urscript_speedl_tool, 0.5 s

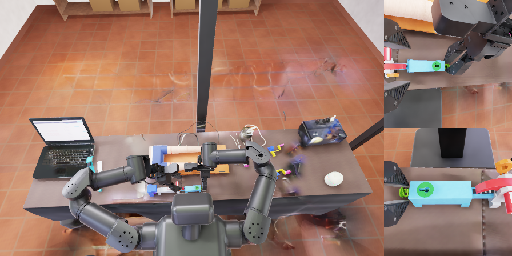R 73 1305 385, -1 92 -38, -5 38 92, 24. L -73 1200 377, 51 86 2, 5 0 -100, 55. Camera 1339, 0 84 54, 100 0 0

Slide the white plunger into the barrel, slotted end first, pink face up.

speedl(in_tool([-0.001, -0.009, -0.087, 0.00, 0.00, 0.00]), a=5) # right
rq_move(190) # right
speedl(in_tool([0.000, 0.000, 0.000, 0.00, 0.00, 0.00]), a=5) # left
rq_move(124) # left
